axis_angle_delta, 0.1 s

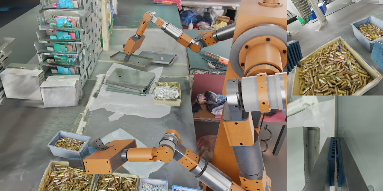R 669 -411 97, 43 11 -90, -2 -99 -13, 2. L 464 394 144, 93 1 -36, -11 -94 -32, 88. Camera 75 867 760, 30 -78 -55, -94 -35 0

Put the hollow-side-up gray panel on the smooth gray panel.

right position: -2.0 4.5 2.1; rotation: -0.88 0.30 0.38 2.6; gripper: 0.0
left position: 0.0 -0.1 -0.2; rotation: -0.25 0.94 -0.23 0.1
